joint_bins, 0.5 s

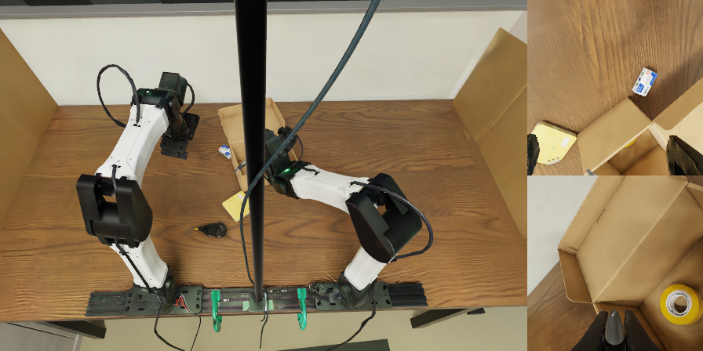R joints 39 92 55 6 22 64, 399 -14 177, 85 20 -49, -23 -68 -69, 10. L joints -9 98 95 -67 -1 -83, 385 197 214, 34 -3 -94, 90 -26 34, 77. Camera -190 -2 907, 55 -2 -83, -2 -100 1

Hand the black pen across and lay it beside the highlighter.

88 111 143 61 77 93 14 125 80 76 162 123 164 219
